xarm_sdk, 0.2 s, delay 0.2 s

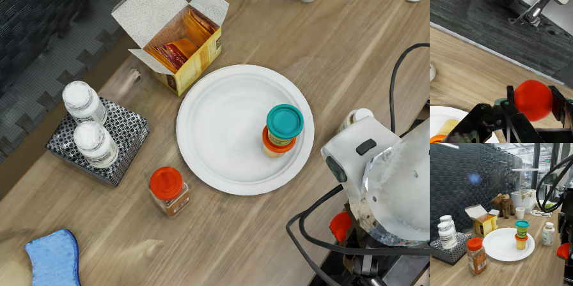R 310 155 90, 0 0 -100, -58 82 0, 38. Camera 361 354 736, 23 -23 -95, -69 -72 0
arm.set_servo_cartesian([309.9, 154.8, 90.3, 179.8, 0.1, -144.7])
arm.set_gripper_position(389)

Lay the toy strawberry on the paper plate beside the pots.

arm.set_servo_cartesian([341.3, 156.9, 119.8, 179.7, 0.0, -142.0])
arm.set_gripper_position(5)
